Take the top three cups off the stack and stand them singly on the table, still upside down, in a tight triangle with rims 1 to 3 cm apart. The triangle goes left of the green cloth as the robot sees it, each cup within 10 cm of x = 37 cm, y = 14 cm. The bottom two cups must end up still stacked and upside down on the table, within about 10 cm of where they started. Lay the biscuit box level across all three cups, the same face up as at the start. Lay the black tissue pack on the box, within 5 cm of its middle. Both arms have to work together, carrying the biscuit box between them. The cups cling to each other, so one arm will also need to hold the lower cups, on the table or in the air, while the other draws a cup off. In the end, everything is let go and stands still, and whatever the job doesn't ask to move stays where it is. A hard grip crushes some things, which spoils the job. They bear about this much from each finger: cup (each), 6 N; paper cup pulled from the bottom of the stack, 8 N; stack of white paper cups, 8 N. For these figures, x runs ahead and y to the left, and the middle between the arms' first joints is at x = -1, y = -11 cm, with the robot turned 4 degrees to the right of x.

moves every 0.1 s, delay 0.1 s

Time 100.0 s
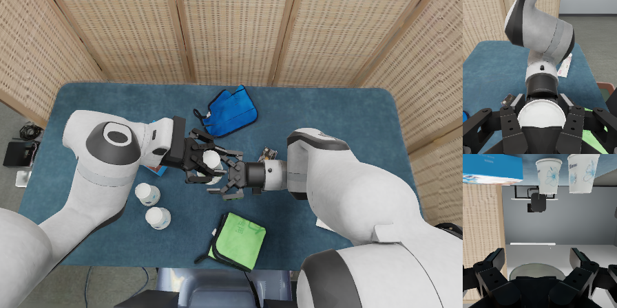C570 R484675300400500500500500400085e546573237 L498651300585552498499498400046e433551203

L503502501502499497500
L503500500502499498500
L503499501502499498500
L503498501502499498500
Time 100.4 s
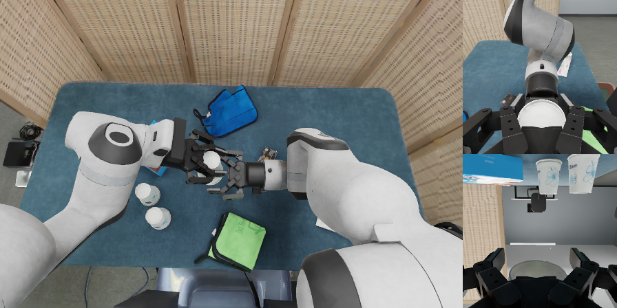C570 R484675300400500500500500400085e546573237 L498652301586552498499498400046e434551204

L502499500
hold
hold
hold
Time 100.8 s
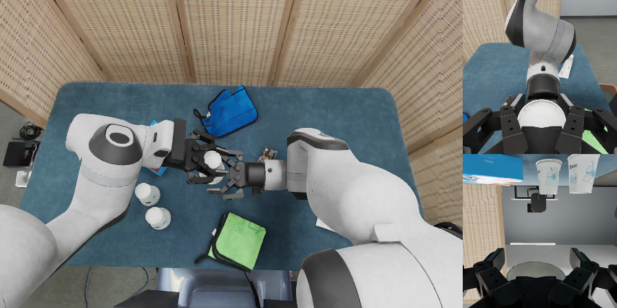C570 R484675300400500500500500400085e546573237 L499652301586550499500500400046e434551204

hold
hold
hold
hold
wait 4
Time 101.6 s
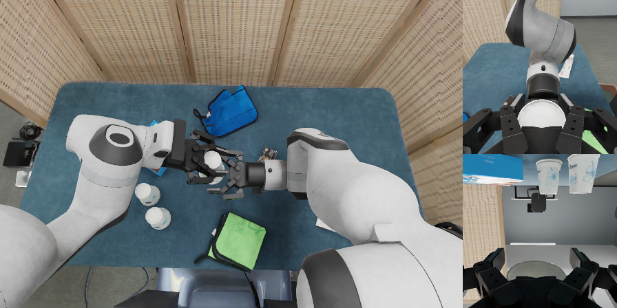C570 R484675300400500500500500400085e546573237 L499653301586550500500500400046e434551204

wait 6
L500504499500500499500
L499507499500500498500
L499510500
L499511501500500497500
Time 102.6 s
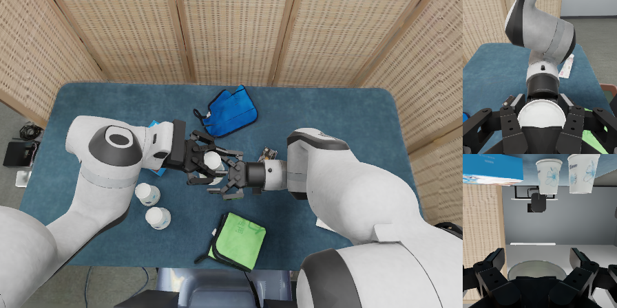C570 R484675300400500500500500400085e546573237 L498653300587550500500500400046e434551204

L499512503500500496500
L500513504500501496500
L500512504499501496500
L501509503499501497500
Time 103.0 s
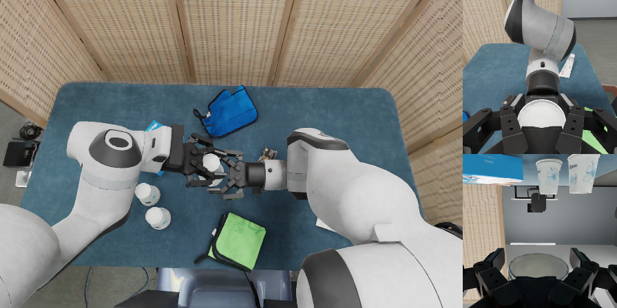C570 R484675300400500500500500400085e546573237 L498655300587549501501501400046e434552205

L501505503499501497500
L501502504
L501501504
L501501504
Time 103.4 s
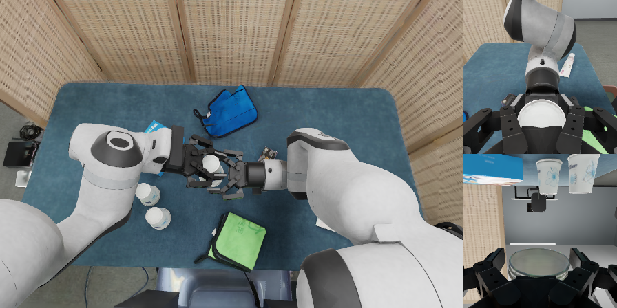C570 R484675300400500500500500400085e546573237 L498657300588548501501500400046e434552207

L501501504
L501501504
L501501505
L501500505
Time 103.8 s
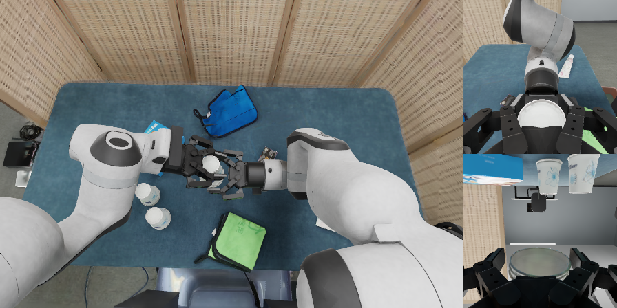C570 R484675300400500500500500400085e546573237 L498657300588547500500500400046e434552208

L501500503
hold
hold
hold
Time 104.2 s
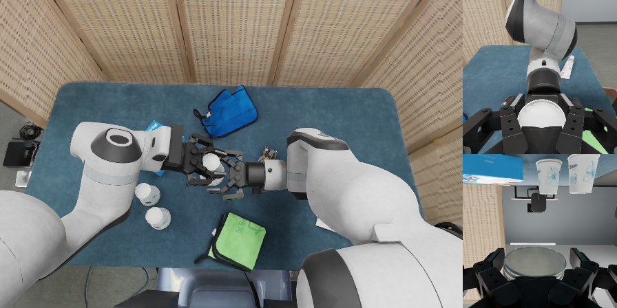C570 R484675300400500500500500400085e546573237 L498657301589546500500500400046e434552209

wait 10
L502498498502500500500
L505497497503500500500
L505497496503500500500
L504498497
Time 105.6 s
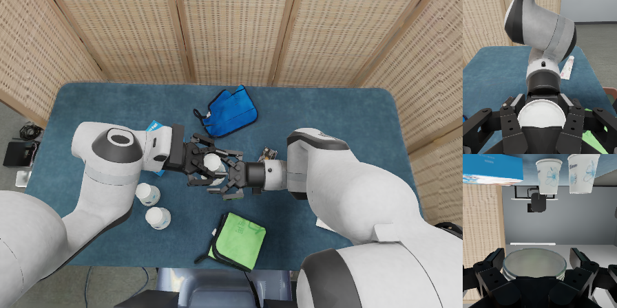C570 R484675300400500500500500400085e546573237 L499657301589546499499501400046e434552209

L501500497
L500501498
L499501498
L499501498
L499501498
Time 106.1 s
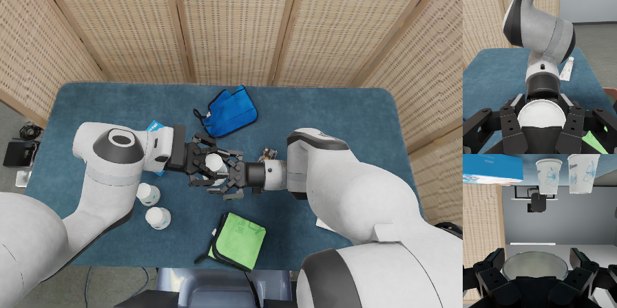C570 R484675300400500500500500400085e546573237 L500656300589545499498502400046e434552209

hold
hold
hold
hold
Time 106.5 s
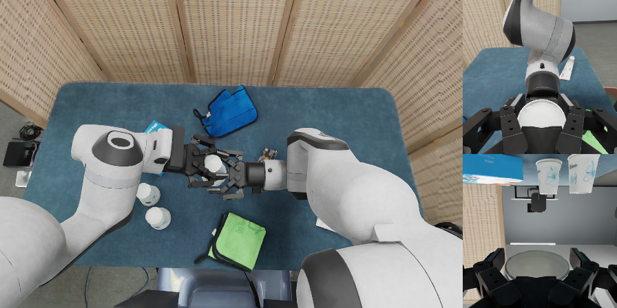C570 R484675300400500500500500400085e546573237 L499656300589546501499503400046e434552208

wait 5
L500500501
hold
hold
hold
hold
R500500499500500500484
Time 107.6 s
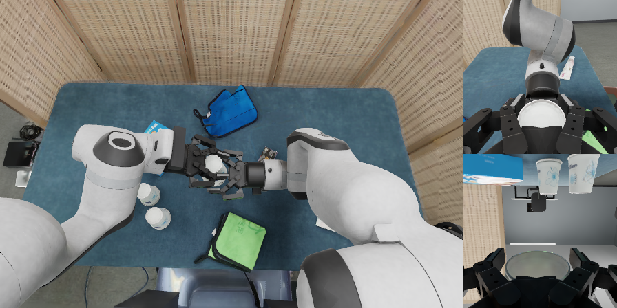C570 R484675300400500500500500400085e546573237 L499656300589546501499503400046e434552207

R500500499500500500484
R500500499500500500487
hold
hold
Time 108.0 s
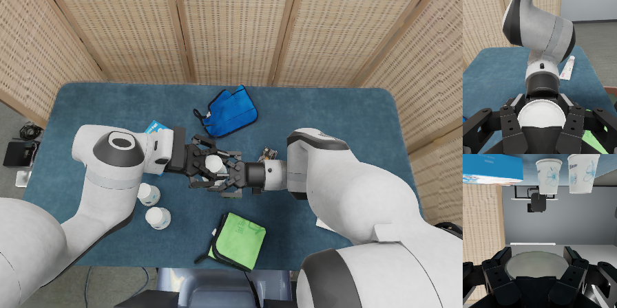C570 R484675300400500500500500400069e546573237 L499656300589546501499503400046e434552207

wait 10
L500498502
L500497502
L500494502
L500492502
L500487502
L500482501
L500472501
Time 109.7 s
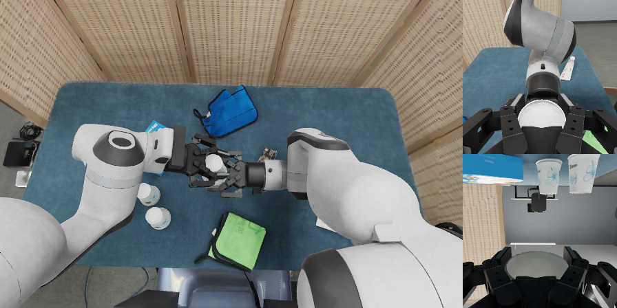C570 R484675300400500500500500400069e546573237 L500656300589546501500502400046e434552207

L499464499
L498452497
L498442495
L493434493
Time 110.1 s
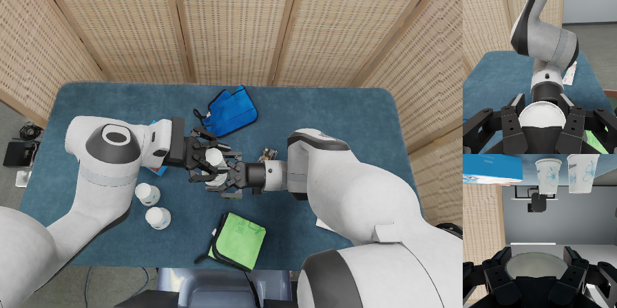C570 R484675300400500501499500400069e546573237 L500647302589546502501502400046e433551203

L488430491
R500499502 L488449490
R501499502 L490470489
R501500502 L494489489
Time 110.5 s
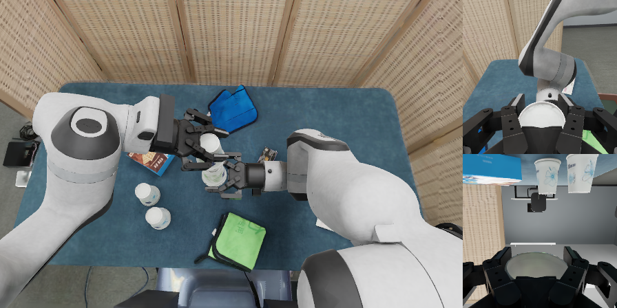C570 R484675299400499500500499400069e546573237 L498629303589545503502504400046e432550194

R501500502 L496499489
R501501502 L497502489
R501501502 L497502490
R501501502 L497502491
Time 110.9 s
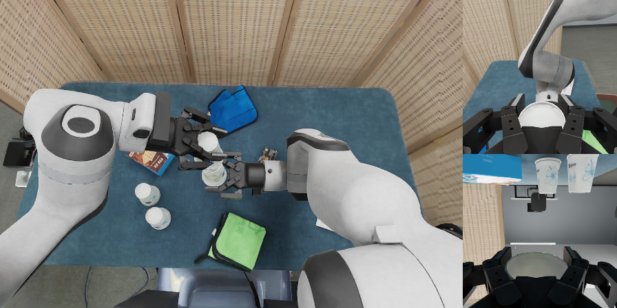C570 R484675299400499500500500400069e546573237 L498627302589546502501504400046e431550192

R501501502 L498501494
R501501502 L499500495
R501501502 L501499497
L501498498
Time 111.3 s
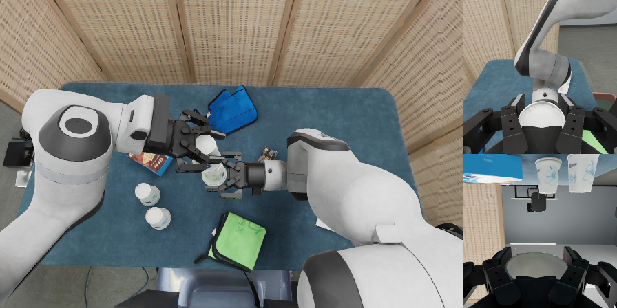C570 R484675300400499500500500400069e546573237 L497628301589546500499502400046e431550192

L502498498
L501498499
hold
hold
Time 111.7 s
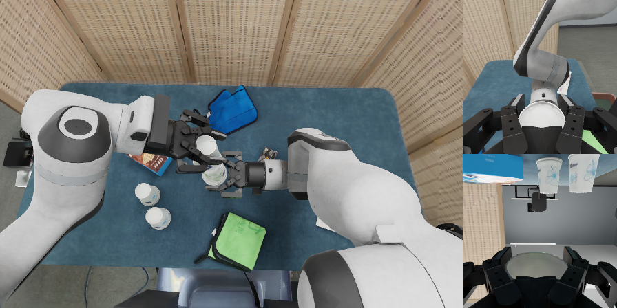C570 R484675300400500501499500400069e546573237 L497627300589546500499502400046e431550191

hold
hold
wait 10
L486501495
L473501489
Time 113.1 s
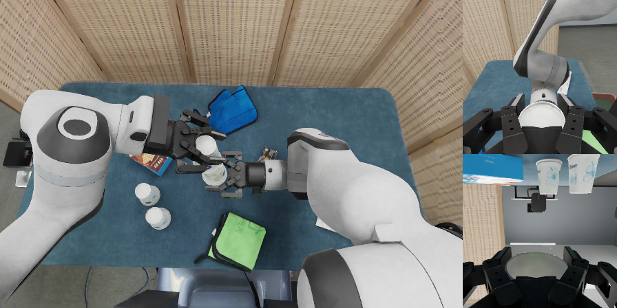C570 R484675300400500500500500400069e546573237 L497627300589546501499503400046e431550190

L463499485
L457496479
L454494475
L453493473
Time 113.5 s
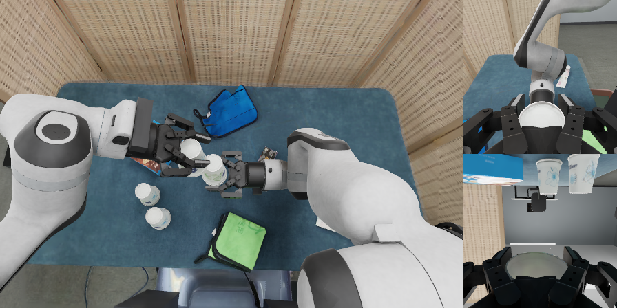C570 R484675300400500500500500400069e546573237 L487629298588548501501501400046e429550188

L465494478502501498500
L465495478502501498500
L464497477502502498500
L459498475502503498500
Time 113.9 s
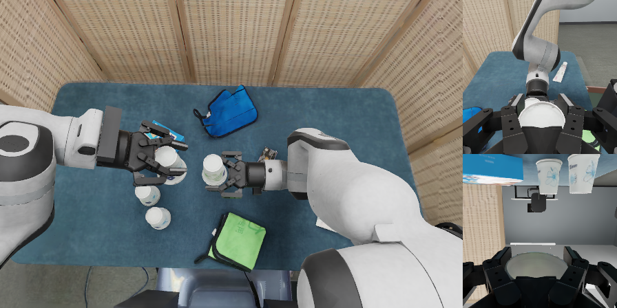C570 R484675300400500500500500400069e546573237 L475628294588548502502501400046e427551182

L466498479502502498500
L465500479502502497500
L465502478502502498500
L460505476502502498500
